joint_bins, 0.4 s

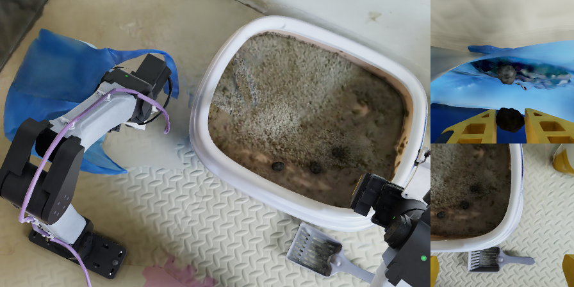R joints -13 78 98 -84 -6 -12, 278 -275 303, 45 1 -89, 0 -100 -1, 93. L joints -4 97 56 -53 -43 66, 269 324 66, -1 68 -73, -95 -23 -20, 17. Camera 39 -65 1136, 24 11 -97, 41 -91 0

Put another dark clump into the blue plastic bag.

128 128 128 128 128 128 255 135 128 123 135 124 133 35
